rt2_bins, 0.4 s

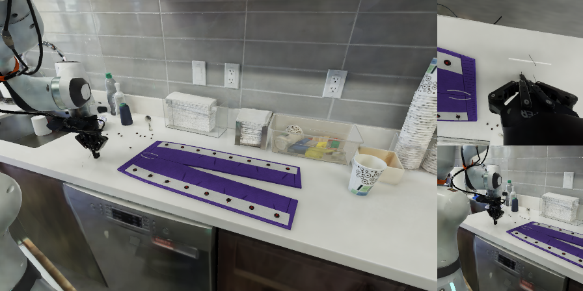R 394 335 19, 0 -1 -100, -33 94 -1, 1. Camera 28 -467 481, 74 47 -49, 55 -84 1

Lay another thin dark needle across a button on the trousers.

0 145 101 142 128 127 118 255
